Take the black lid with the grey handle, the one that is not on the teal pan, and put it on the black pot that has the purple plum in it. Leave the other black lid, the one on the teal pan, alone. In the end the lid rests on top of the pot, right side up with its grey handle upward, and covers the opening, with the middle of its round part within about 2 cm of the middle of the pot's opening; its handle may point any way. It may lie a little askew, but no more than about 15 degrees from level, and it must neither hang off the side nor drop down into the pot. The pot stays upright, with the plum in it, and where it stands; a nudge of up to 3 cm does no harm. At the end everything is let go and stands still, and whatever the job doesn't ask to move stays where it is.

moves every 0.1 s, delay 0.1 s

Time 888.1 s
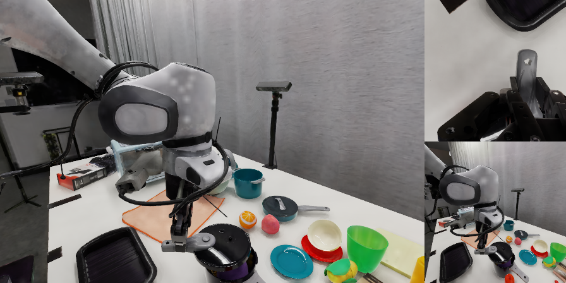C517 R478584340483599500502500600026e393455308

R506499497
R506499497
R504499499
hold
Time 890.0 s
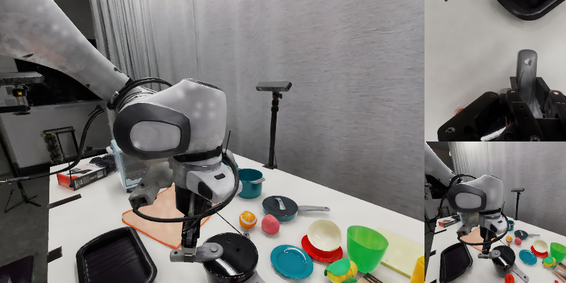C517 R482590339482598500501500600026e398459309

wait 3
R500500500500500500528
R500499501500500500528
R500499501500500500528
R500499500500500500520
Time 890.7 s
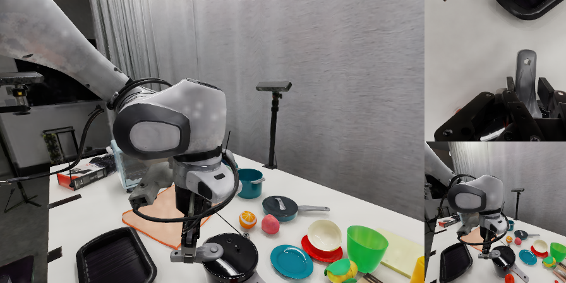C517 R482590340483598500501500600038e398459309

R500499499500501501511
hold
R500493500500500500509
R500487501500500500509
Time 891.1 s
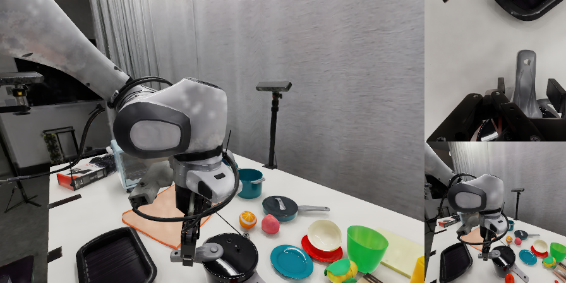C517 R482590340482598501502500600055e398458309

R499473500500500500515
R499464499499500500508
R499461499499500500515
R499464499499500501508
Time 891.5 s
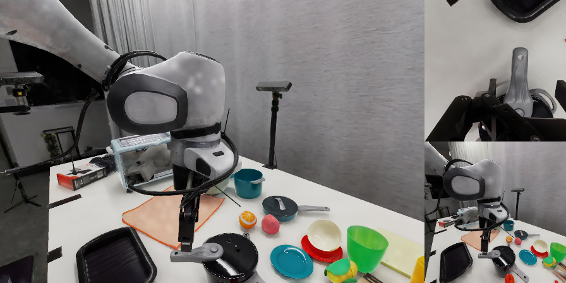C517 R482578340483599501502500600072e393455307

R500474499500500501515
R500481498500500501508
R499492499500500500507
R500498499
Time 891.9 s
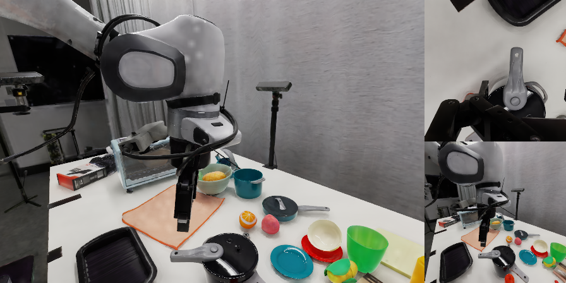C517 R482568340482598500502500600087e389453306

R500501499
hold
hold
hold
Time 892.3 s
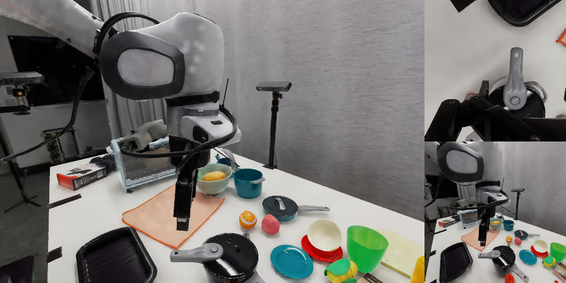C517 R482568340482598500502500600087e389453306

hold
hold
hold
hold
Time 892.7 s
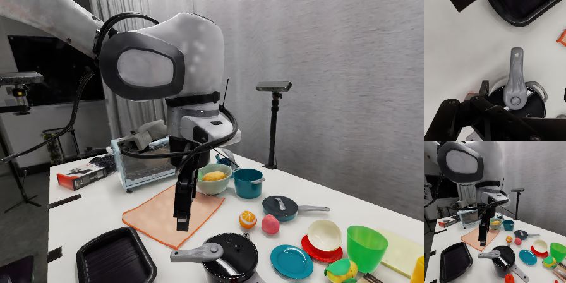C517 R482568340482598500502500600087e389453306

hold
hold
hold
hold
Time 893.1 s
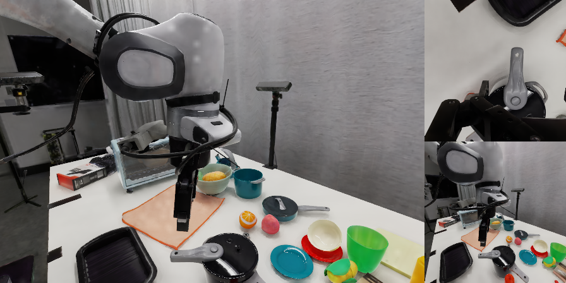C517 R482568340482598500502500600087e389453306

done
